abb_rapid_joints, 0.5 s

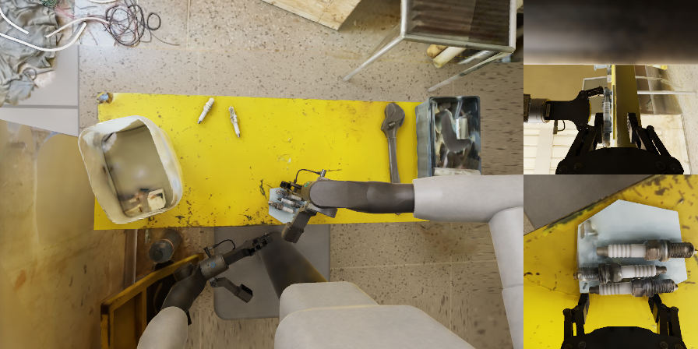R joints 60 13 -116 -89 -22 19 58, 243 -14 12, -2 1 -100, 37 93 1, 71. L joints 18 23 41 -42 107 -9 78, 100 74 3, 43 -90 1, 0 0 -100, 29. Camera 309 209 905, -2 -13 -99, -1 -99 13
T_ROB_R: MoveAbsJ [60.2,12.9,-115.6,-89.0,-21.6,19.1,58.4], vmax, fine, tool0;
T_ROB_R: g_MoveTo 71.3;
T_ROB_L: MoveAbsJ [17.7,23.1,40.7,-41.9,107.2,-9.0,78.0], vmax, fine, tool0;
T_ROB_L: g_MoveTo 28.8;

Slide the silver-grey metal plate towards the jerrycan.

T_ROB_R: MoveAbsJ [59.2,12.2,-115.7,-90.3,-21.6,21.9,58.8], vmax, fine, tool0;
T_ROB_R: g_MoveTo 72.4;
T_ROB_L: g_MoveTo 28.0;
